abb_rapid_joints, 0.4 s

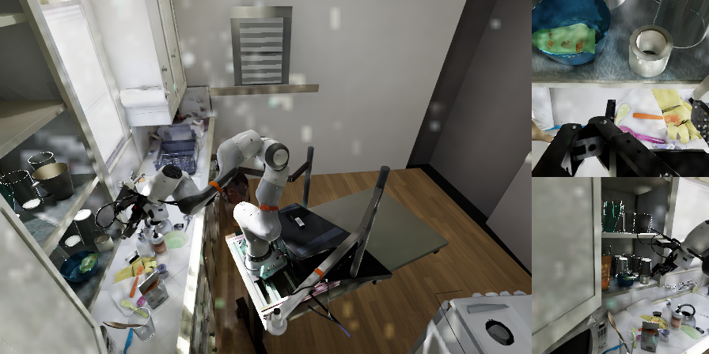R joints 24 -37 -25 -141 -41 144 -139, 526 -58 454, 65 -16 -74, -29 -96 -5, 72. Camera 330 841 1250, -33 -74 -59, -91 41 0
MoveAbsJ [24.1,-37.3,-25.4,-141.2,-40.8,143.8,-138.7], vmax, fine, tool0;
g_MoveTo 71.9;

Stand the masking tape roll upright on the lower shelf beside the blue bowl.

MoveAbsJ [22.9,-37.0,-23.9,-141.3,-41.5,142.5,-138.2], vmax, fine, tool0;
g_MoveTo 72.1;
